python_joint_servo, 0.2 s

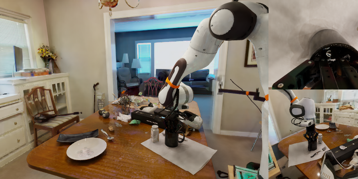R joints 0 14 -33 -139 11 151 69, 402 -284 71, -2 -1 -100, 93 -36 -1, 14. Camera 210 561 519, 46 -87 -19, -88 -47 -1
arm.servo_j([0.003, 0.240, -0.582, -2.423, 0.200, 2.629, 1.196])
arm.gripper.move(0.014)

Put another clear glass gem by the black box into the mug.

arm.servo_j([-0.010, 0.256, -0.573, -2.408, 0.216, 2.635, 1.171])
arm.gripper.move(0.000)
